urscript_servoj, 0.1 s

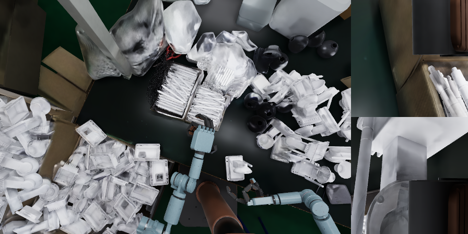R joints 94 -86 59 95 81 -72 33, 229 -96 70, 85 14 -51, 5 -98 -19, 117, tips -76 -52 121, -112 -184 108, -87 -195 105, -14 -81 61, 5 -92 53. L joints -89 -97 -72 81 -24 9 -113, 507 150 106, 20 47 -86, 97 3 24, 78, tips -76 68 112, -91 158 115, -66 169 113, -12 82 61, 8 92 54. Camera 499 264 1082, 7 0 -100, 1 -100 0
servoj([1.6484, -1.5040, 1.0356, 1.6547, 1.4084, -1.2523, 0.5762]) # right
rq_move(50) # right
set_thumb([-0.076, -0.052, 0.121]) # right
set_index([-0.112, -0.184, 0.108]) # right
set_middle([-0.087, -0.195, 0.105]) # right
set_ring([-0.014, -0.081, 0.061]) # right
set_little([0.005, -0.092, 0.053]) # right
servoj([-1.5575, -1.6901, -1.2539, 1.4076, -0.4145, 0.1653, -1.9646]) # left
rq_move(120) # left
set_thumb([-0.076, 0.068, 0.112]) # left
set_index([-0.091, 0.158, 0.115]) # left
set_middle([-0.066, 0.169, 0.113]) # left
set_ring([-0.012, 0.082, 0.061]) # left
set_little([0.008, 0.092, 0.054]) # left

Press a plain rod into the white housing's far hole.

rq_move(46) # right
set_index([-0.112, -0.183, 0.109]) # right
set_middle([-0.087, -0.194, 0.105]) # right
set_ring([-0.014, -0.081, 0.062]) # right
servoj([-1.6776, -1.6609, -1.1832, 1.1996, -0.3693, 0.3693, -2.0721]) # left
rq_move(178) # left
set_thumb([-0.074, 0.075, 0.107]) # left
set_index([-0.081, 0.136, 0.115]) # left
set_middle([-0.057, 0.147, 0.113]) # left
